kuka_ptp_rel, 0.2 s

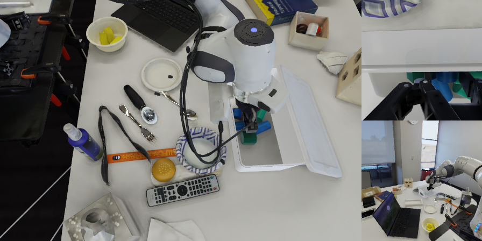R joints -12 79 -11 -56 17 147 -23, 762 -253 54, 20 -7 -98, 6 100 -6, 43. Camera 537 -553 689, 3 45 -89, 100 -6 0

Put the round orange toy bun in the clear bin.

PTP_REL {A1 0.46, A2 -3.82, A3 -0.20, A4 -3.86, A5 0.05, A6 -0.17, A7 -0.24}
GRIP(43.1)
